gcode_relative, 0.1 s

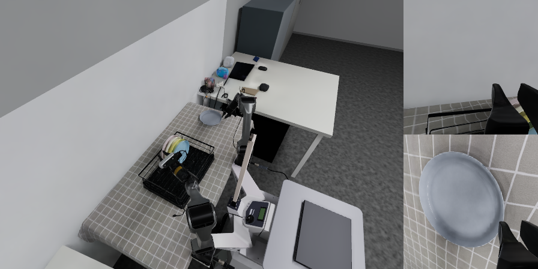R 263 -624 56, 43 8 -90, -88 -20 -44, 17. L 360 49 287, 94 -33 -5, -31 -93 18, 26. Camera -91 502 1101, 30 -61 -73, -89 -45 1

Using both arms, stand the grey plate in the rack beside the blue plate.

T1 G91 G1 X5.2 Y0.9 Z-10.8 A0.0 B0.0 C0.0 S17.9
